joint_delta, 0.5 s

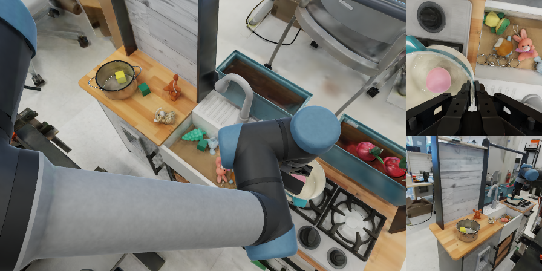R joints -224 -32 71 -135 -82 127, 683 -431 93, 17 3 -99, -16 99 0, 6. Camera 367 -425 741, 35 28 -89, 64 -76 1

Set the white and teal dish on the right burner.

R477494433581503464494
